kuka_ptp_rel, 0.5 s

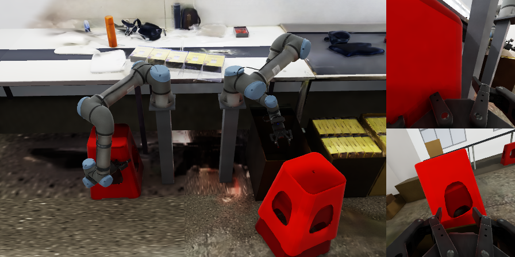R joints -143 -162 -132 -40 36 173, -189 -548 510, -96 -6 -26, 2 96 -27, 67. L joints 48 -189 -66 -105 93 170, -110 480 354, 71 -71 0, -70 -70 16, 71. Camera -1694 81 1896, 77 -3 -63, -3 -100 0

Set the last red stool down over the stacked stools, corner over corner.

R: GRIP(66.1)
L: PTP_REL {A1 -0.01, A2 0.50, A3 -0.36, A4 -0.33, A5 -0.08, A6 -0.30}
L: GRIP(2.6)
